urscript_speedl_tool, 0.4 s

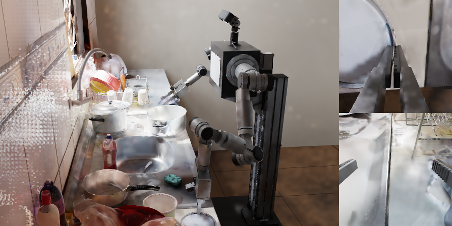R -35 737 2242, -80 59 -10, -13 0 99, 92. L 107 800 1154, -6 100 0, -2 0 100, 3. Camera 828, 0 34 94, 100 0 0

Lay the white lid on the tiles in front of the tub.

speedl(in_tool([0.000, 0.000, 0.000, 0.00, 0.00, 0.00]), a=5) # right
rq_move(0) # right
speedl(in_tool([0.001, -0.002, -0.007, 0.00, 0.02, 0.00]), a=5) # left
rq_move(205) # left
